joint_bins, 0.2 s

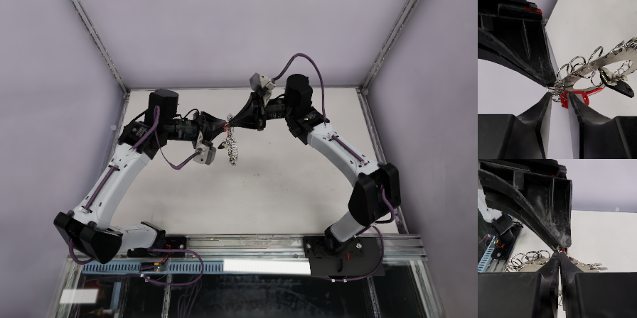R joints 29 92 79 12 -69 0, 287 33 347, -12 99 -2, 99 12 -2, 2. L joints -25 73 79 -42 49 96, 277 66 337, 18 -91 -39, -43 28 -86, 19. Camera -178 8 951, 49 1 -87, 0 -100 -1

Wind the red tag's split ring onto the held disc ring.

128 129 129 128 127 128 0 128 128 127 129 128 126 48
